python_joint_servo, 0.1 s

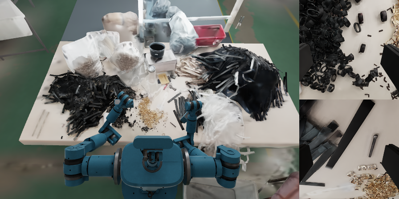R joints 135 -115 87 96 -13 -135 -40, 436 -279 112, 11 14 -98, -76 65 1, 72. L joints -122 -103 129 -98 -4 122 -44, 526 211 121, 19 1 -98, 3 -100 0, 72. Camera -148 22 1396, 51 -1 -86, 1 -100 1
right.servo_j([2.365, -2.008, 1.510, 1.672, -0.232, -2.365, -0.696])
right.gripper.move(0.072)
left.servo_j([-2.134, -1.805, 2.255, -1.702, -0.068, 2.137, -0.773])
left.gripper.move(0.072)

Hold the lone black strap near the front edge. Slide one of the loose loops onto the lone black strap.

right.servo_j([2.322, -2.016, 1.435, 1.729, -0.229, -2.331, -0.441])
left.servo_j([-2.144, -1.804, 2.307, -1.683, -0.087, 2.106, -0.812])
